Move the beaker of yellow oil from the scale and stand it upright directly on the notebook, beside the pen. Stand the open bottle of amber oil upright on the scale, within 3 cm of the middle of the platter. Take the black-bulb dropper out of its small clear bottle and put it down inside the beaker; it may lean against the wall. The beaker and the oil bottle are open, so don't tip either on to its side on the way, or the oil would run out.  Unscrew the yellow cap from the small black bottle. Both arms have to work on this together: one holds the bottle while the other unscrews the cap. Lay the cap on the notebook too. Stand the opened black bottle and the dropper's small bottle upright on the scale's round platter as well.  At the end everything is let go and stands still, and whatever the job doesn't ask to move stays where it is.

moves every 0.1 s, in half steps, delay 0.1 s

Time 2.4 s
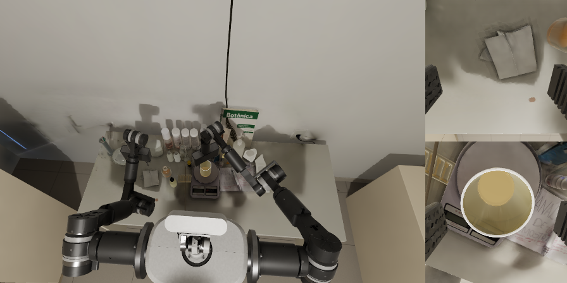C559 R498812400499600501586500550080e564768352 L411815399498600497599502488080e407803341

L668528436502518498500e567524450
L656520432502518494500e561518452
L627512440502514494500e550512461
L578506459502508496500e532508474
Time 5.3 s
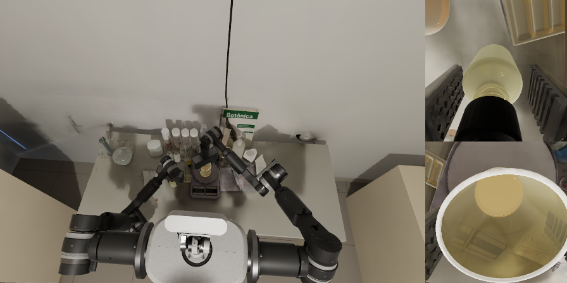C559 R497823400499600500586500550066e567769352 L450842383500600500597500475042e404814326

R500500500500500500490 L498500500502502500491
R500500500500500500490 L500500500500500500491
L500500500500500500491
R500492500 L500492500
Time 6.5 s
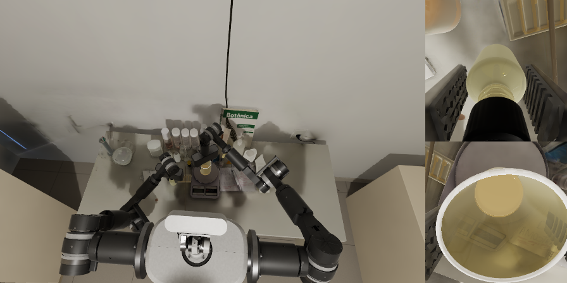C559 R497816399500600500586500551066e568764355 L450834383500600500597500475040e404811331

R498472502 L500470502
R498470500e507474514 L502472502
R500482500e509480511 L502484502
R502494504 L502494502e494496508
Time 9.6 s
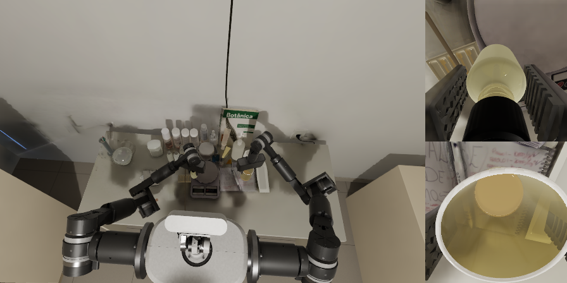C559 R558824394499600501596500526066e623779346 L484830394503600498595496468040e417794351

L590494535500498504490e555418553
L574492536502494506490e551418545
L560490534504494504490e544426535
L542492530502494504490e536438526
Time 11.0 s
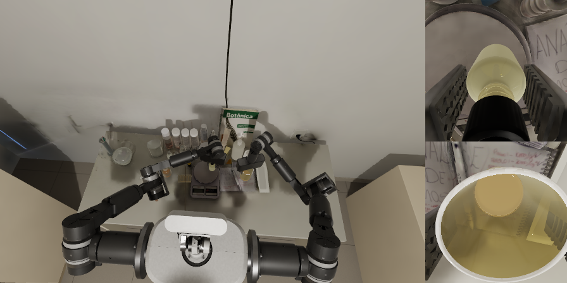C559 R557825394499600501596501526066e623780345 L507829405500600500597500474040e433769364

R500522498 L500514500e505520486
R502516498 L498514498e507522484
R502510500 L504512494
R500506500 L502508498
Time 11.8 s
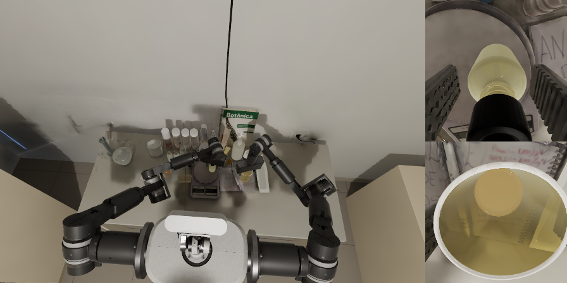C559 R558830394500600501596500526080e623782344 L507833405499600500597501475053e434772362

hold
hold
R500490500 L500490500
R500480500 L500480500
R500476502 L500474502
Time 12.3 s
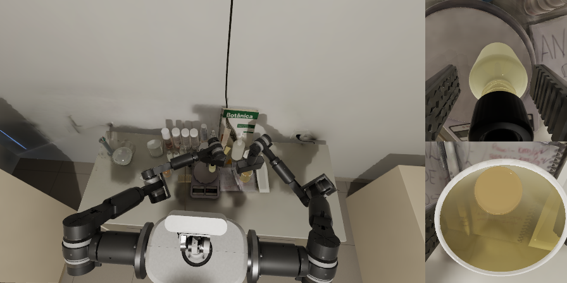C559 R558829394500600500596500527080e623781344 L507832405499600500597501475053e434772362

R500478502 L500470502
R500478500 L500470502
R498478500 L502472502
R498478502 L502472500
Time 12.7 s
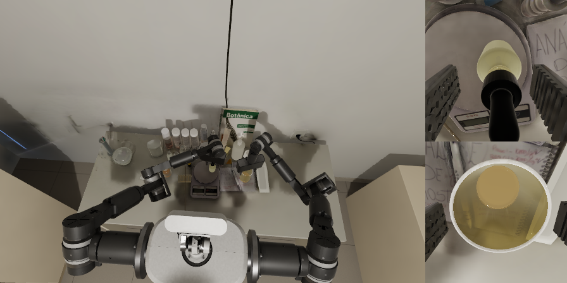C559 R558825393500600500596500527080e623780345 L507826405499600500597501475053e434770363

R500476502 L500470500
R500486502 L500482502
R500486502 L502482502
R500480500 L502474500
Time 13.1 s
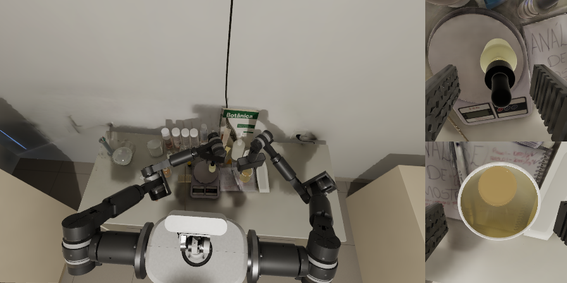C559 R558820393500600500596500527080e623778347 L507821405499600500597501475053e435768364

R498478502 L502470502
R498478502 L500472502
R500478502 L500472500
R500478502 L500470500
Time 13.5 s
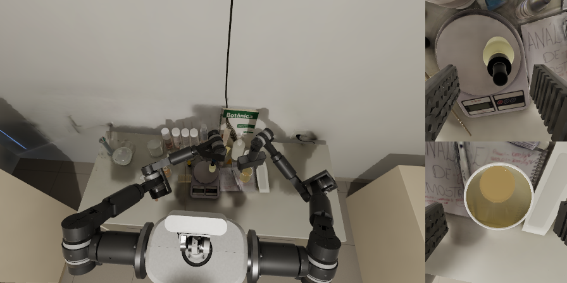C559 R558816394500600500596500527080e623776348 L507815405499600500597501475053e435765365

R500486500 L502480502
R500494500 L502494502
hold
hold
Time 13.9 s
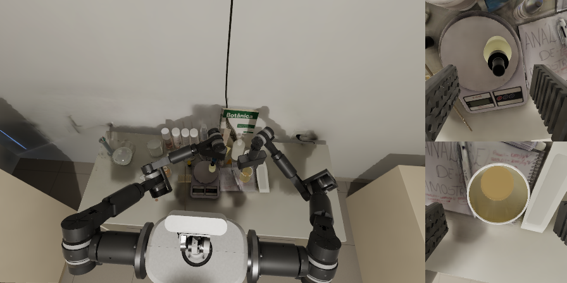C559 R558814394500600500596500527080e622775349 L507812405499600500597501475053e435765365

hold
L494500500e494508498
L476500501500502496500e484528493
L452500503e471552484
L422506507500498494500e462570474
L394510508500494494500e452586463
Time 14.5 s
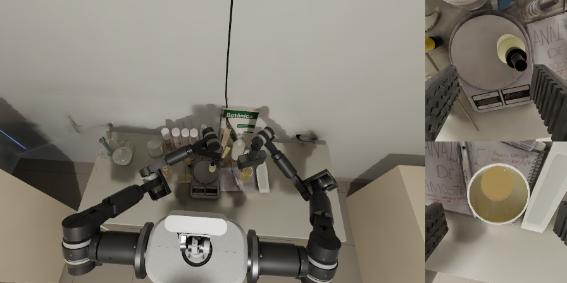C559 R558814394500600500596500527080e622775349 L500811406501600501597499474053e431772363

L364516506500486496500e447590453
L344522497498480496500e444592443
L329528486498478500500e444586437
L330530476498476502500e448576437
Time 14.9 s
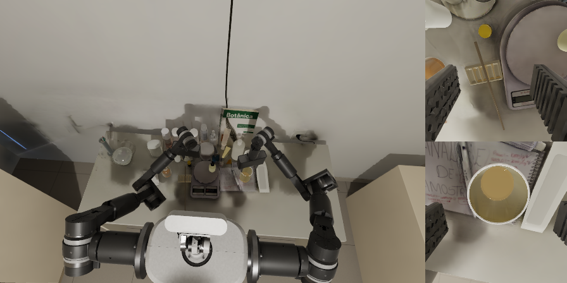C559 R558814394500600500596500527080e622775349 L469813407503600501599497484053e421789353

L348528467496476502500e456562443
L380522465496480504500e465546454
L428514474498488502500e480528471
L475508489e491512489
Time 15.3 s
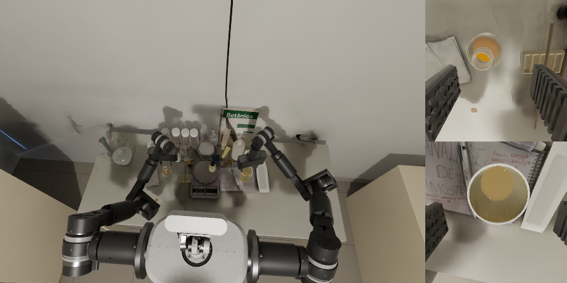C559 R558814394500600500596500527080e622775349 L439818401501600500600499500053e412801343

L496502498
hold
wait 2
R487500509e486500505
R450498529502496502500e449500515
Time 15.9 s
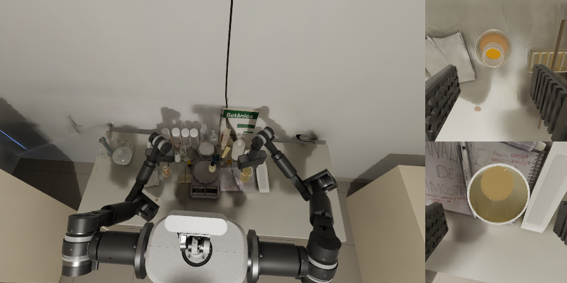C559 R557814394500600500596500527080e620775349 L438818400500600500600500500053e412802342

R405496546502490504500e405498526
R367492548500484504500e368490530
R344488541500478504500e347480525
R337486524498476502500e341472516
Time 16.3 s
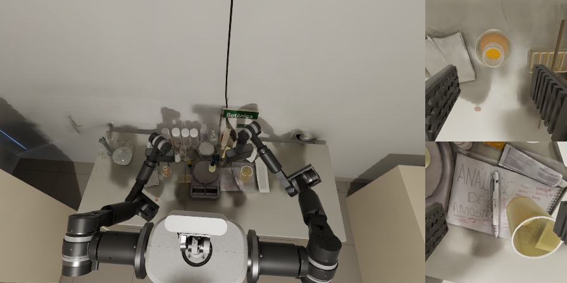C559 R537813404499600502594501535080e601774353 L438818400500600500600500500053e412802342

R350486505498478498500e352466505
R377486491498480498500e384468497
R419490487498486500500e428478494
R465494492500494500500e470492498
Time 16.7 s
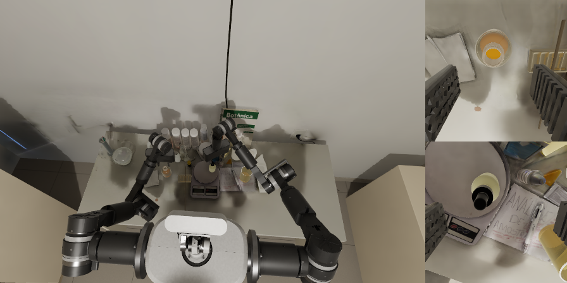C559 R510811405500600500587500549080e575768355 L438818400500600500600500500053e412802342

R492498498
hold
hold
hold
R500506498500500500460 L498512500
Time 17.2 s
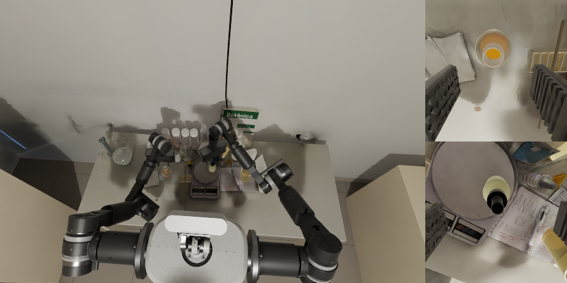C559 R508811405500600501586500550080e572767355 L438818400500600500600500500053e411802342

R498514498500500500460 L496524502
R498516496500500500469 L496530500
R498512496498500500487 L496522500e472506500
R500512498498500500494 L498522498e468504502
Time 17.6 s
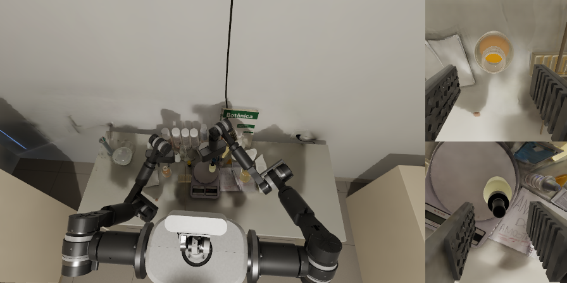C559 R508813405500600501586500550037e572768354 L438822401501600500600499500053e410804340

R500514500e512498503 L494526500
R500516500e512496505 L496528500
R504512502 L498522498
R502512500 L500522498
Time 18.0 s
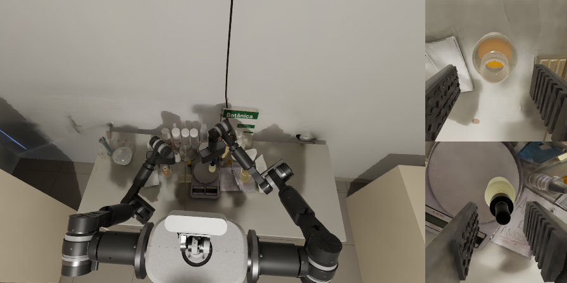C559 R507816405499600500586501551034e573768354 L438827401501600500600499501053e405805339

R500514498 L500526498e478506495
R500516500 L500530498e474506496
R500514500 L496522500
R502512498 L496514498
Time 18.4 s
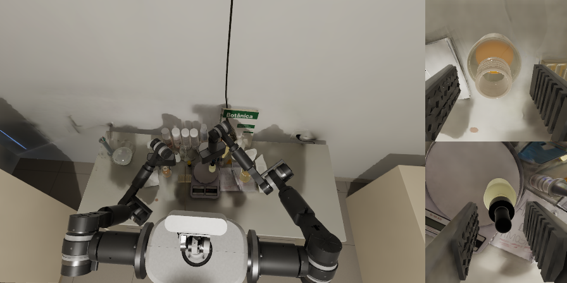C559 R507818405499600500586501551033e573769354 L438832401501600500600499500053e402806338

R502512498e510496503 L498512498
R500508500500500500473e510494505 L500508500500500502463
R504502502502500498473 L500502500500500502463
R502500500500500500489 L502500500500500500480
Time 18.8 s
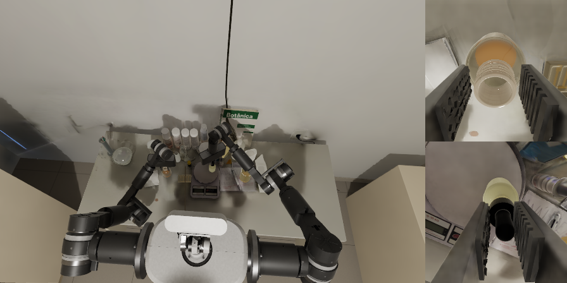C559 R507820405499600500586500551014e574769354 L438835401500600500600500500031e401807337

L500500500500500500490
L500500500500500500490
L500500500500500500490
R500492500 L500492500
R500484500 L500484500
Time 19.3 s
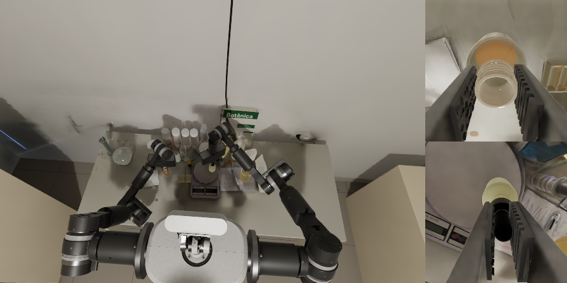C559 R507820405499600500586500551011e574768355 L438834401500600500600500500026e401807338

R498476502 L500478500
R500472502 L500474500e493490516
R500472500 L502474502e491488519
R498472500 L498474504
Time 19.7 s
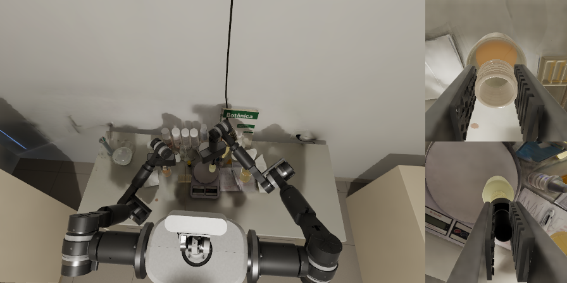C559 R508816405500600500586500551011e574766356 L438830400500600499600500501026e401805340

R500472502 L500474502
R500472502e507476514 L502472502
R498472500e507474514 L502472502
R502470504 L500474502
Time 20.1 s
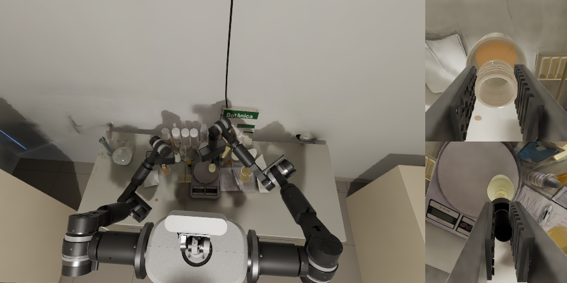C559 R507809404499600500586501551011e574763357 L437825401499600500600501500026e402803342

R500470502 L510478501
R500472502 L520482501
R500472502 L522484501e505488516
R500472500 L522484501e501486516
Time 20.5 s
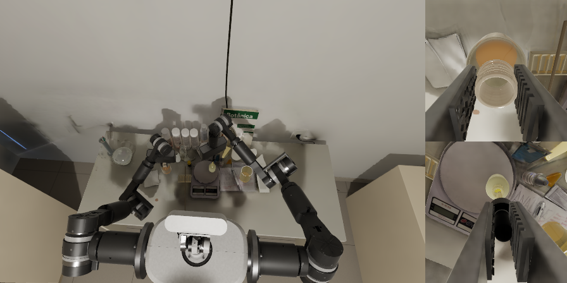C559 R508804405500600500586500551011e575760359 L440820400500600500600500501026e404802344

R498482500 L510490503
R498494502 L502496502
hold
hold
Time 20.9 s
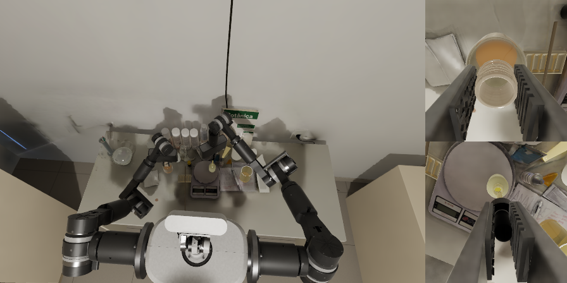C559 R507801405500600500586500551011e575758359 L442819401500600500600500501026e404800346

hold
R514500501500502500490e514504501
R548498505502510502490e550510505
R595500508502518504490e599518508
R634502502502522502490e636520504
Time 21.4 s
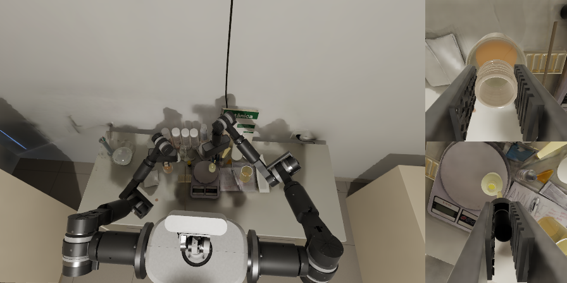C559 R513799405497600501589502546010e582759360 L442819401500600500600500501026e404800346

R657502487502524500490e656518495
R663504470500522498490e659514482
R652506459498518496490e647506473
R624506456498514494490e619500473
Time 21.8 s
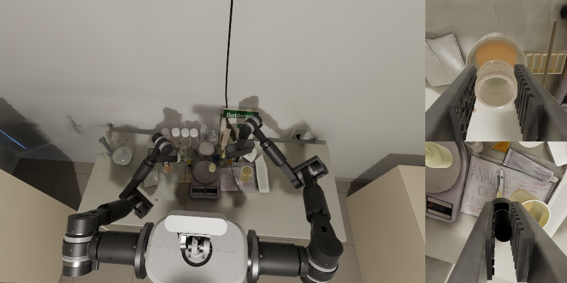C559 R543799400497600501595503532010e611762359 L442819401500600500600500501026e404800346

R578506471500508494490e573498480
R533502490e529500490
R508500498
hold
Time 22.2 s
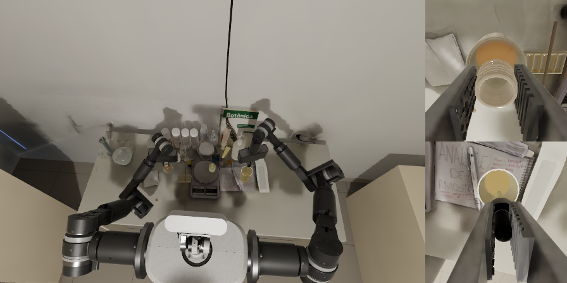C559 R557800395500600501596500527010e625762355 L442819401500600500600500501026e404800347

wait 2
L530498506500508498490e507490512
L603496518502530496490e524464539
L675494518502552496490e544434565
L705496504502558500490e557408579
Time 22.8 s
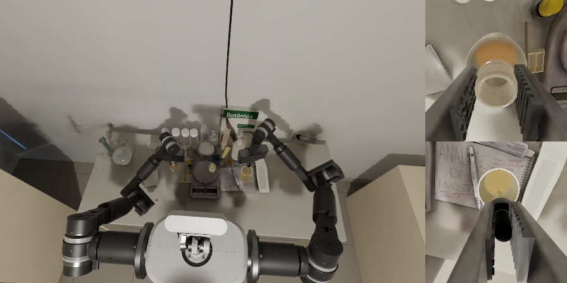C559 R557800394500600501596500527010e625762355 L458819403503600500599497484026e407795351

L682504491502552504490e559400575
L632510488502540506490e552408557
L570508496502522506490e532438534
L522500503502508504490e515472515
